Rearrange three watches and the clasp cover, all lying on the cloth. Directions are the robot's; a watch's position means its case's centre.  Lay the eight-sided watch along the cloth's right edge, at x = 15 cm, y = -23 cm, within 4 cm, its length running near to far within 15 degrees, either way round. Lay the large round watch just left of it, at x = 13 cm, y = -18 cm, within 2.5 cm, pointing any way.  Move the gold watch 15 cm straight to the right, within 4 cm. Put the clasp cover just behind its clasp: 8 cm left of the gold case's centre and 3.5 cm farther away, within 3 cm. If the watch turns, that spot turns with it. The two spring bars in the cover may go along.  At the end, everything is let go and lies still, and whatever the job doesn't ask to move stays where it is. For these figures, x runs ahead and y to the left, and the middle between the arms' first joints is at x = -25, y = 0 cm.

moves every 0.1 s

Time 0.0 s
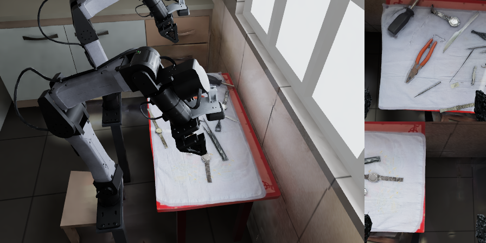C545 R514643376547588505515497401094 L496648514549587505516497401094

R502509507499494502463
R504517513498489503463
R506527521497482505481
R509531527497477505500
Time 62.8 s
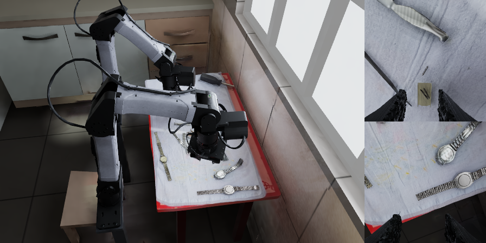C545 R523684393507597523597499474041 L491720483504600496413502451031

L500508502501500503500
L500506501
L499506502501500503500
L498506503
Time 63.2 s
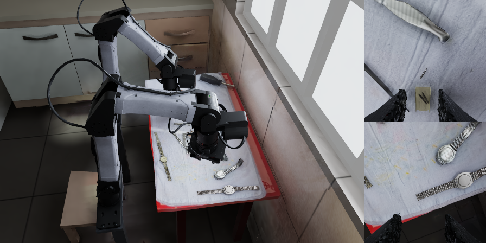C545 R523684393507597523597499474041 L491722483502600497413500451031

L498505503
L499504503501500502500
L499504503
L499503503
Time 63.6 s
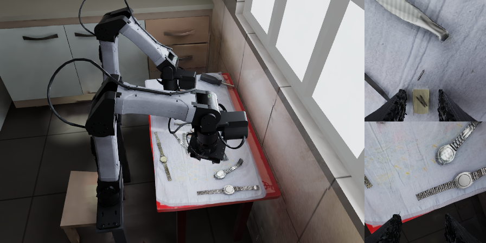C545 R523684393507597523597499474041 L490723483500600497413499451031

L500501502
L500501502
L500501502
L500501502
L500501502
L500501502
L500501502
L500501502
L500501502
L500501502
L500501502
L500501502
L500501502
L499501504500499501493
L498501506500499501493
L498501505500499501492
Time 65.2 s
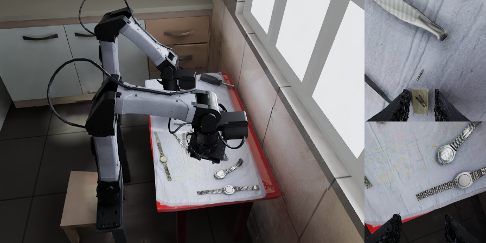C545 R523684393507597523597499474041 L490723483500600497412499452024

L498501504
L498501504
L498501505
L498501505
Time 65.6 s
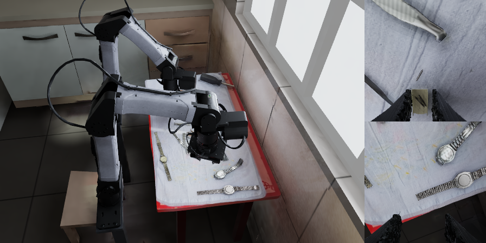C545 R523684393507597522597499474041 L490723483500600497412499452021

L498501504
L498501504501499501495
L498501503501499501495
L498501503
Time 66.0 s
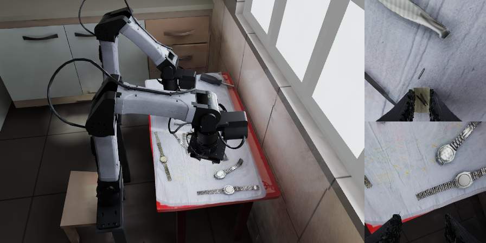C545 R523684393507597522597499474041 L490723484500600497412499452016

L498501502
L498501502
L498501502
L498501502501499501491
L498501502501499501491
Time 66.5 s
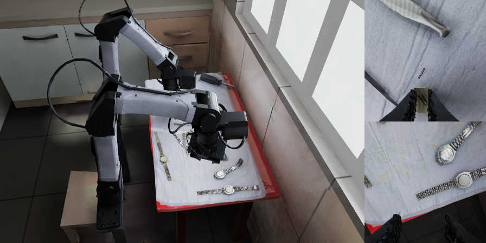C545 R523684393507597522597499474041 L490723484500600497412499452013

L498501502500499501494
L498501502500499501495
L498501502500499501495
L498493501
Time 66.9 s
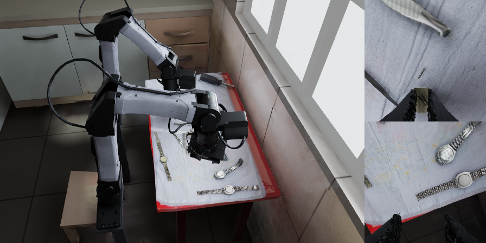C545 R523684393507597522597499474041 L490723484500600497412499452013

L498485501
L498481501
L499477500
L503478498
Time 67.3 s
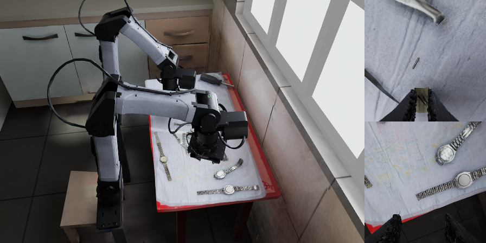C545 R523684393507597522597499474041 L488723485496600499413496451013

L506479497499500497490
L506482497499500496490
L506483497499500496490
L507483496499500496490
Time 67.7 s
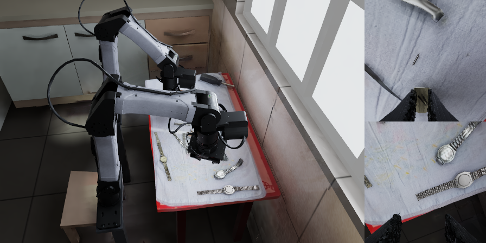C545 R523684393507597522597499474041 L488722485496600499413496451013

L507483496498500496490
L506486496498500497490
L504491497
L500497498
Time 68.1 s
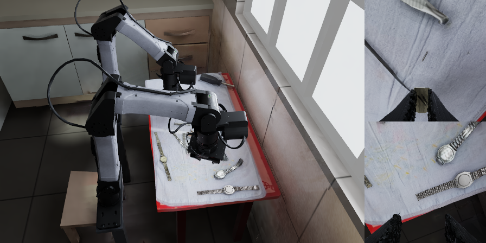C545 R523684393507597522597499474041 L490718485499600499413499451013

L499500498
L500501498
L501501498
L501501498
L501501498
L501501498
L501500498
L501501498
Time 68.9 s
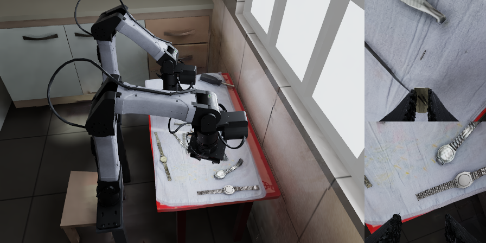C545 R523684393507597522597499474041 L489717485499600498413498451013

hold
hold
hold
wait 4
L500501485
